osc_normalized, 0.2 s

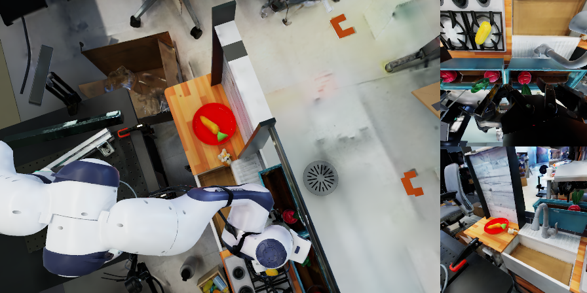R 703 -339 319, 30 1 -95, -6 100 -1, 68. Camera 534 -187 1388, 5 16 -99, 95 -31 0

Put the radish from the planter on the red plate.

[0.029, 0.017, 0.016, -0.007, -0.001, -0.012, -0.53]
